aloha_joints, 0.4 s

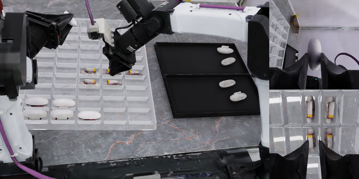R joints 45 122 97 -35 -23 -37, 319 88 76, 4 61 -79, 100 -3 2, 21. L joints 3 93 27 66 29 -89, 399 213 181, 90 -43 -2, 2 0 100, 22. Camera -266 190 713, 61 -20 -77, -12 -98 16
[0.053, 1.631, 0.466, 1.144, 0.500, -1.559, 0.25, 0.792, 2.138, 1.694, -0.605, -0.402, -0.641, 0.24]

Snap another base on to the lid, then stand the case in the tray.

[0.053, 1.631, 0.466, 1.144, 0.500, -1.559, 0.00, 0.792, 2.138, 1.694, -0.625, -0.396, -0.657, 0.22]
